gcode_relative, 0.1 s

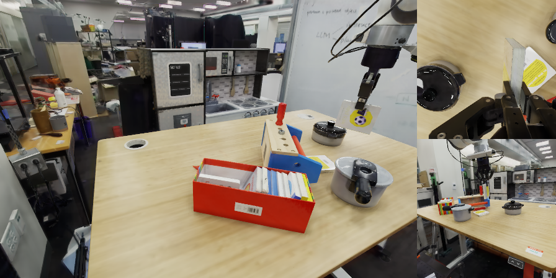R 532 -84 217, 3 -4 -100, -30 95 -5, 13. Camera 249 639 392, 77 -46 -45, -51 -86 2

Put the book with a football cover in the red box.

G91 G1 X1.7 Y14.1 Z1.7 A-0.1 B0.0 C0.6 S0.0
